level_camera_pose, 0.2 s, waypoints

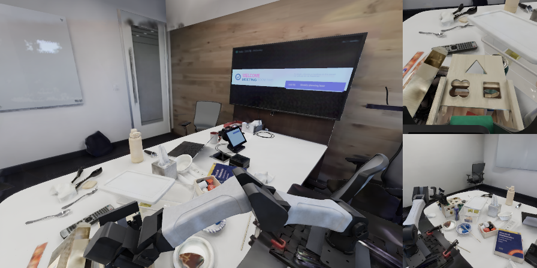R -223 503 346, -55 49 68, 78 1 63, 56. Camera 648, 1 34 94, 100 -3 0
R444626337445549568578501563056

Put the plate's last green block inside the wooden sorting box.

R443628338444550566577503563016
